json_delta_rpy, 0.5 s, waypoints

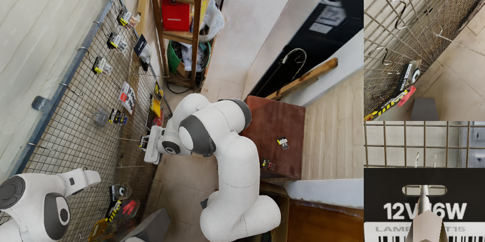R 464 -11 193, 56 76 -32, 81 -59 0, 40. L 321 233 501, -2 0 -100, 1 -100 0, 78. Camera 169 -118 1219, 29 -13 -95, -44 -90 -2

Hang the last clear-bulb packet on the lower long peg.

{"right": {"position": {"x": 0.0, "y": 0.9, "z": 0.2}, "grip": 0.72}}
